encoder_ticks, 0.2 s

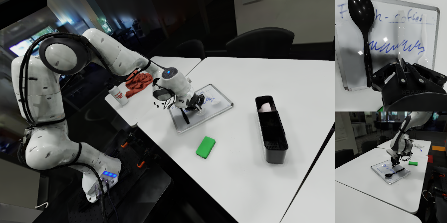R joints -9 40 -3 -119 42 170 69, 601 -145 33, 27 6 -96, 83 -52 20, 12. Camera 217 -627 620, 29 72 -63, 65 -63 -42
1949,2503,2019,695,2523,3986,2830,12

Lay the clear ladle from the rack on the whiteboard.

1947,2504,2023,692,2525,3990,2828,5
